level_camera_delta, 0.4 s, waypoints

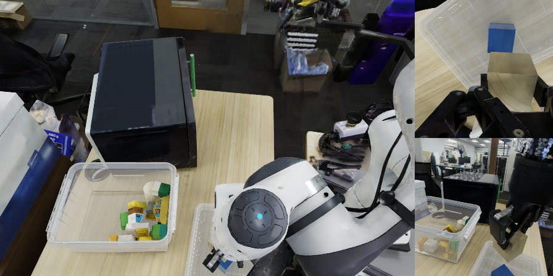R 40 649 191, -6 98 21, -64 12 -75, 53. Camera 849, 0 80 60, 100 0 0

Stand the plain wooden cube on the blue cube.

R510571504501503501459
